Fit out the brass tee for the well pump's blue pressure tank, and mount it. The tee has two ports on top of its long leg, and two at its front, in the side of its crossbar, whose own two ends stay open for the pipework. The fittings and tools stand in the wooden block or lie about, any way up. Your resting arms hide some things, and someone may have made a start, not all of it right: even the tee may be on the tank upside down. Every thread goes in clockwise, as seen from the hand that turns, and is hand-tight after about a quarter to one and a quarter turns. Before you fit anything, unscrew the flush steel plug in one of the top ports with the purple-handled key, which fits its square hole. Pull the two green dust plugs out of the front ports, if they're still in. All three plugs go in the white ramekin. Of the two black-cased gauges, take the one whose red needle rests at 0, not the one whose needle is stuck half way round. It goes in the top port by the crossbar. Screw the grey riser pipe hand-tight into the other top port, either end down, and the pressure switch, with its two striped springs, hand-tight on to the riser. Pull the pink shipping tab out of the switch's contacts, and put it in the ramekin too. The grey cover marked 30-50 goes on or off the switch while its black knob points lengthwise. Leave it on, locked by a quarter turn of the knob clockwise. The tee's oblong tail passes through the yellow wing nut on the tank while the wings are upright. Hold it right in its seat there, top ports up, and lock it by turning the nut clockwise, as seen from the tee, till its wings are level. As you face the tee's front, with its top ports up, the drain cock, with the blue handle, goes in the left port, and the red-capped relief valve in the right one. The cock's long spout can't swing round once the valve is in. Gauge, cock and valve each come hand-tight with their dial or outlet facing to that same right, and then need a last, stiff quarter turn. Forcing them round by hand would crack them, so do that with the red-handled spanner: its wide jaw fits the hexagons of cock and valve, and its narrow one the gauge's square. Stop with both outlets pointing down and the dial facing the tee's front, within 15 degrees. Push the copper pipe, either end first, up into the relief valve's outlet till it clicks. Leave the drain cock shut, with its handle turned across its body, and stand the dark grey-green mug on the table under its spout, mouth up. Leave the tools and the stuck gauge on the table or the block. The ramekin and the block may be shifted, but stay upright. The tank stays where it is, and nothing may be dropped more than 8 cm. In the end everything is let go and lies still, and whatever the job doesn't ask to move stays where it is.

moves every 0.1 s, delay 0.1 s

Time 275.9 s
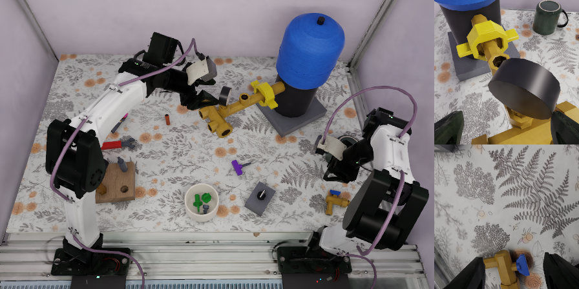C560 R587712350473596505545508589042 L504677395584552517519501402056

R534523472499485478500 L498468500502466496500
R533523472498486478500 L495471500501465495500
R532522472498486479500 L493473498501465495500
R528520475498488481500 L493474497501465495500
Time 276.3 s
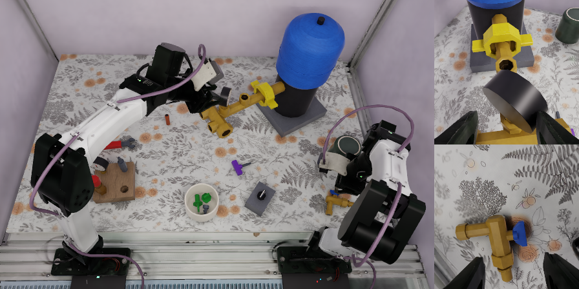C560 R596719343491599505535499594042 L505675393576554538544501410045

R525517478498489483500 L491476495501465495500
R518511484497492488500 L489478494501465495500
R511506489497494492500 L487480493501465495500
R507503492497496495500 L486481493501465495500
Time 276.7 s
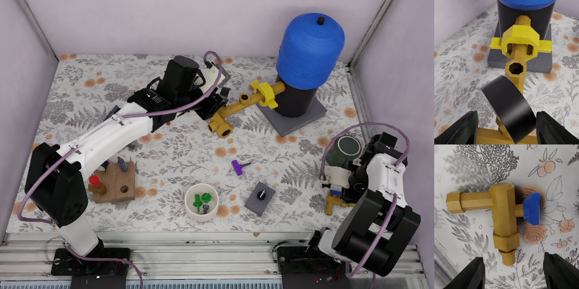C560 R602723339504600505527494596042 L507675391562555556566503425045

R503503492497497497500 L485482492501465495500
R501503491496498498500 L484485491501465495500
R500503490496499499500 L482487490501465495500
R499503491496499499500 L482490490500465496500
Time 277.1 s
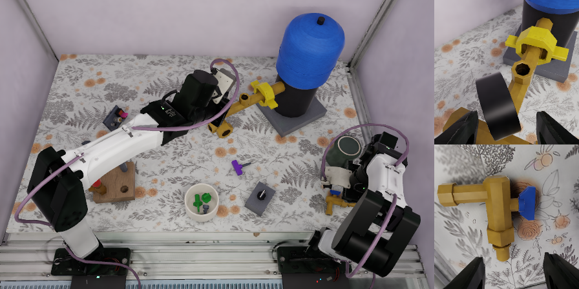C560 R603723339507600506525493597042 L509674388545554571583504444045

R499502493 L482493490500466497500
R499501495 L486494492500469497500
R498500496 L488494494501472497500
R498500497 L488495495501476497500
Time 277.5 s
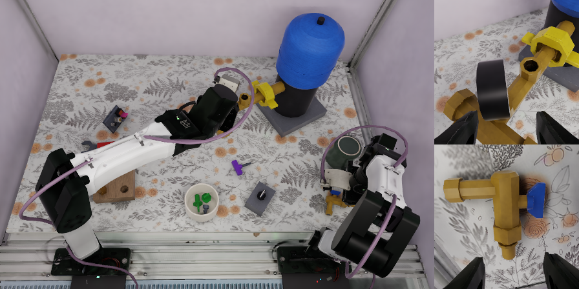C560 R604723338508600504524494597042 L509675384527554580594504465045

R498500498 L488493496502481497500
L490490496502485496500
L493488496503488496500
L495487496502490496500
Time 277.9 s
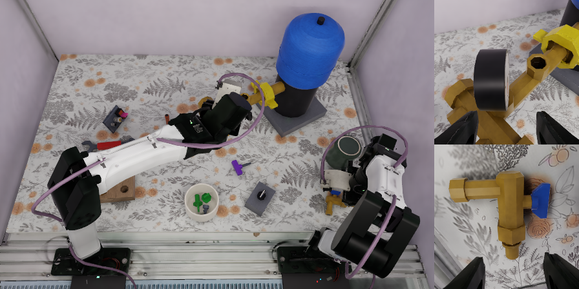C560 R603723337508600503524495597042 L510677383517554583597504478045

L495487497502492497500
L493488497502493497500
L490488498502493498500
L490488497502494498500
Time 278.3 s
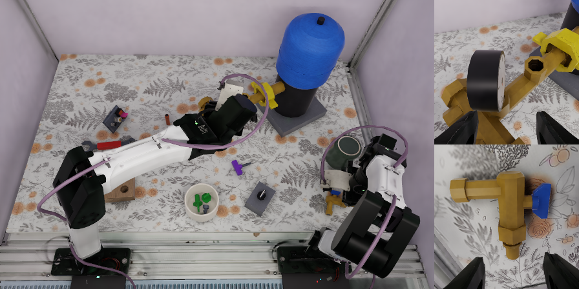C560 R603723337508600503524495597042 L511677383515553583598503481045

L490488497501495498500
L491488497501495498500
L492488497501496498500
L494489498502497498500
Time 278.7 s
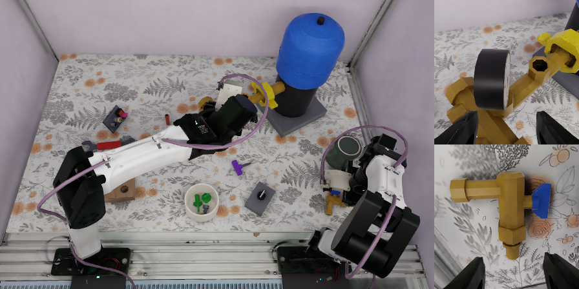C560 R603723337508600503524495597042 L510677383512553584599503483045

L495491498
L496492498
L497492499
L498493498
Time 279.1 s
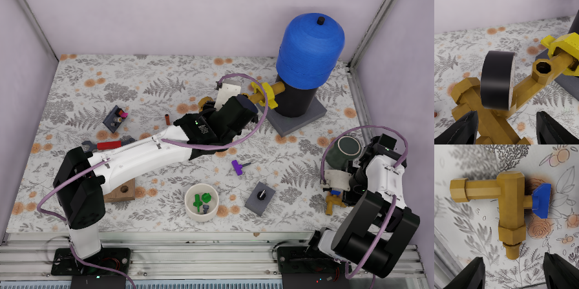C560 R603723337508600503524495597042 L509676383511552585599503486045

L499495499
hold
L500502500
L501504500
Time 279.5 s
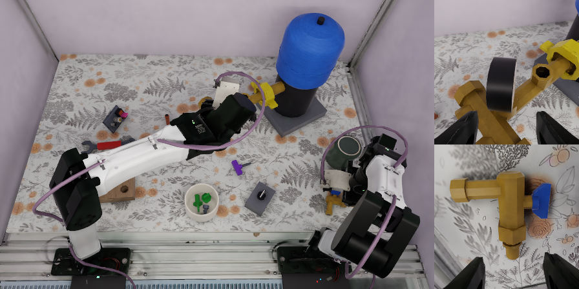C560 R603723337508600503524495597042 L508673383511551585599501486045

L501504500
L501503500
L501504500
L501503500
L501503500
L501503500
L501503500
L504501503500506498500
L507499506500512496500
L501501507500513495500
L494497508500512495500
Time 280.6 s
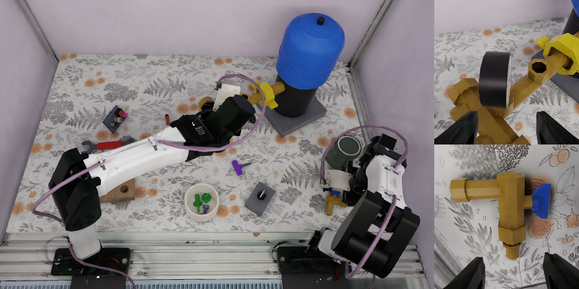C560 R603723337508600503524495597042 L510676382515552584598502481045

L492493511501508495500
L496492510502506495500
L503494510502505496500
L505498508501505497500
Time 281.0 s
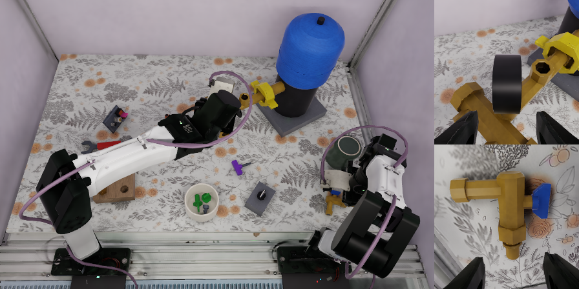C560 R603723337508600503524495597042 L507676384522552583597499475045

L505500512501503498500
L504503515
L504504514
L505507515
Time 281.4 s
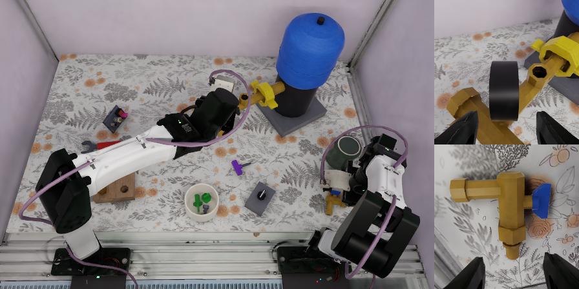C560 R603723337508600503524495597042 L507675386524550583596498473045

L506510515
L507512516
L507511516
L507509515
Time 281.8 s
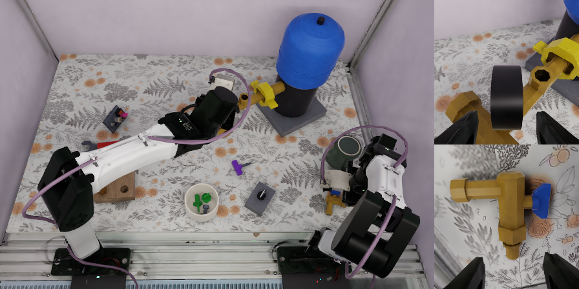C560 R603723337508600503524495597042 L507677388524550583596498473045

L506507515499501499500
L506505514
L506503512
L506500511
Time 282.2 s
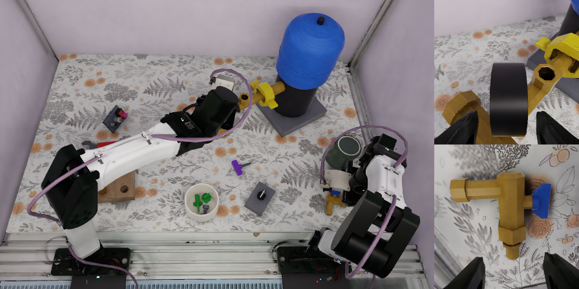C560 R603723337508600503524495597042 L508679389523552582596499473045

L506498510
L506497510
L506497510
L505498509
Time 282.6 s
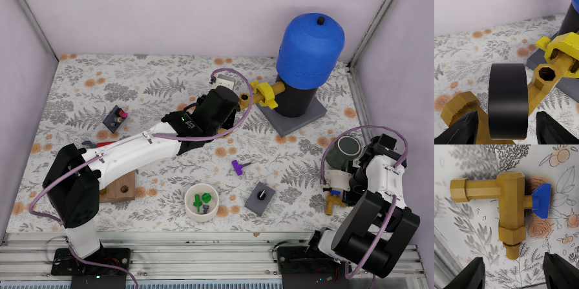C560 R603723337508600503524495597042 L508679390524552582596499473045

L503499505
L502500502500501500460
L501499500500500500460
L501499500500500500470
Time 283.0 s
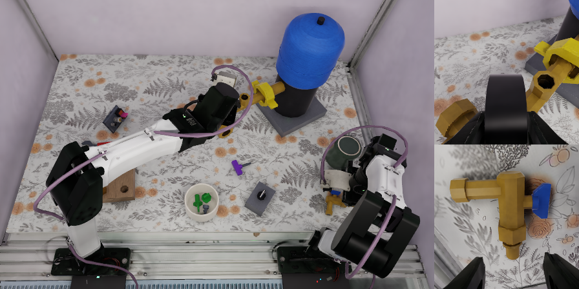C560 R603723337508600503524495597042 L509679392525551582596498472026

L500499500500500499479
L500499500500500499479
L500499500500500499479
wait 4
L505498499501503499490
L509496498501506498490
L511496498501512499490
L513495496502518498490
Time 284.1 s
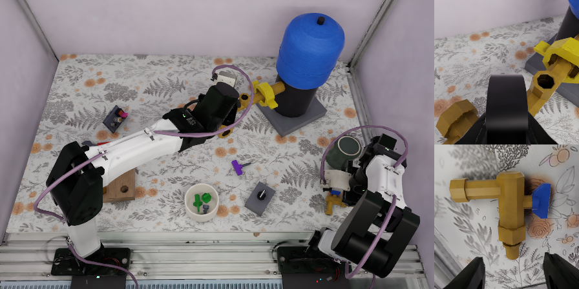C560 R603723337508600503524495597042 L509679392525552582596499471022

L512497495502524498490
L512498492502529498490
L511499491502532497490
L511499490502533498490
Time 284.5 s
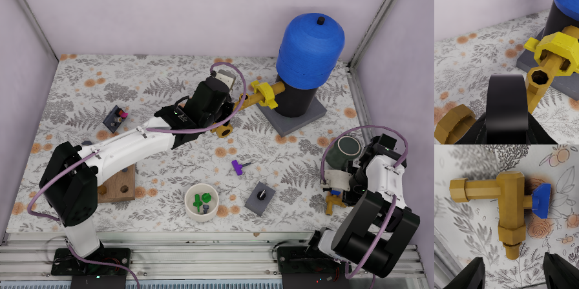C560 R603723337508600503524495597042 L509679392538553576590498457022

L510500489503534498490
L509501488503534499490
L508502487503534499490
L507503486502533499490
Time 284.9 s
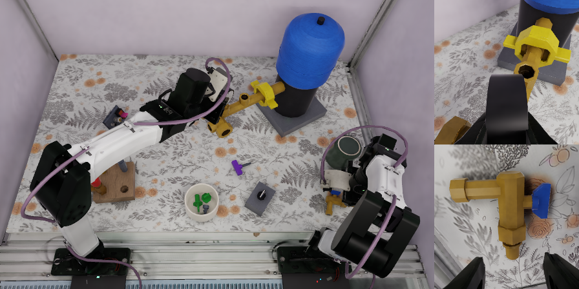C560 R603723337508600503524495597042 L509679393557552563576497435022

L506502488502531499490
L504502491502529499490
L503501494502523499490
L502500496502518499490
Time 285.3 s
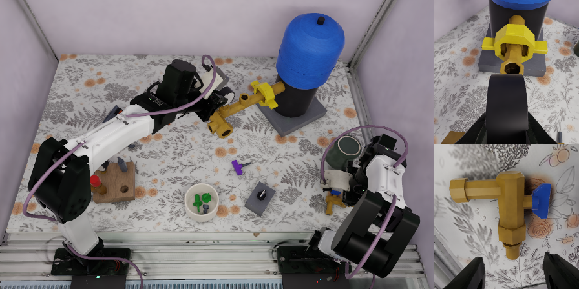C560 R603723337508600503524495597042 L509679393572550548557497418022

L501499498502513500490
L501499499501509500490
L502499499501506500490
L501499499501504500490
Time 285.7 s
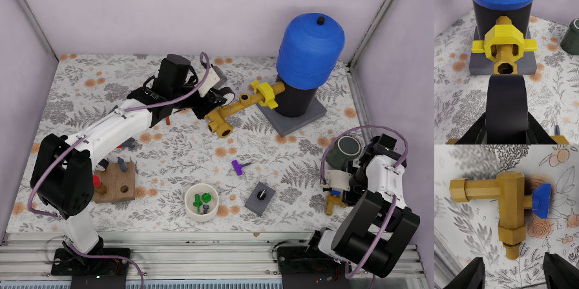C560 R603723337508600503524495597042 L509679393577549540548497412022

L501499498501503500490
L501499499
hold
hold
